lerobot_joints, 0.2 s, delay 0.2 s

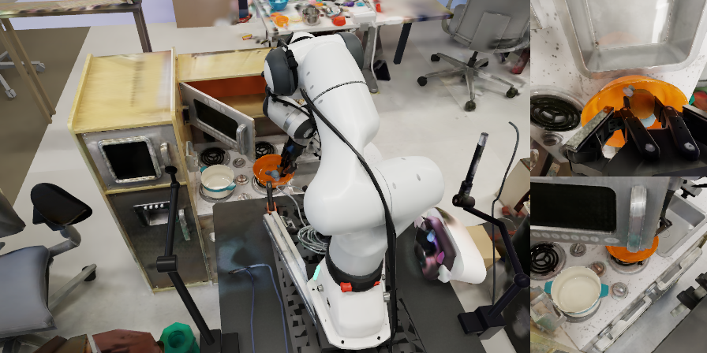R joints 12 62 -9 -98 60 147 -137, 572 68 117, -4 35 -94, -100 1 4, 37. Camera -404 236 1169, 67 -7 -74, -10 -99 0
{"j1.pos": 12.0, "j2.pos": 62.3, "j3.pos": -9.0, "j4.pos": -98.2, "j5.pos": 60.5, "j6.pos": 147.0, "j7.pos": -137.3, "grip.pos": 42}

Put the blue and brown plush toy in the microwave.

{"j1.pos": 12.4, "j2.pos": 46.9, "j3.pos": -9.9, "j4.pos": -110.3, "j5.pos": 63.0, "j6.pos": 145.9, "j7.pos": -131.1, "grip.pos": 22}
